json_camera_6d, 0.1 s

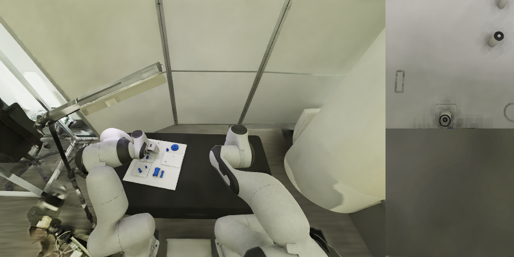R 198 186 910, 0 65 76, 100 -4 3, 78. L -350 185 1266, 0 54 84, 98 15 -10, 13. Camera 1116, 0 -66 -75
{"right": {"position": [0.198, 0.186, 0.910], "rotation": [-0.046, -0.761, 0.647, 0.999, -0.037, 0.027], "gripper": 0.078}, "left": {"position": [-0.350, 0.185, 1.266], "rotation": [0.179, -0.830, 0.528, 0.984, 0.151, -0.096], "gripper": 0.013}}

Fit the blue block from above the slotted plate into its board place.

{"right": {"position": [0.198, 0.186, 0.910], "rotation": [-0.046, -0.761, 0.647, 0.999, -0.037, 0.027], "gripper": 0.078}, "left": {"position": [-0.352, 0.183, 1.275], "rotation": [0.188, -0.829, 0.527, 0.982, 0.168, -0.086], "gripper": 0.000}}
